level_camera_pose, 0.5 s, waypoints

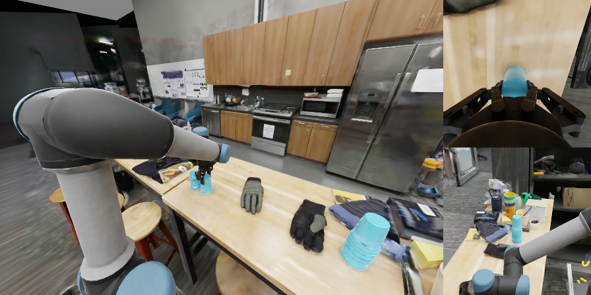R -114 525 668, 0 100 0, -51 0 -86, 52. Camera 607, -2 44 90, 100 5 0
R472631417500600500449500414052

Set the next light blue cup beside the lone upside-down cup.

R471632417499600500449500414019
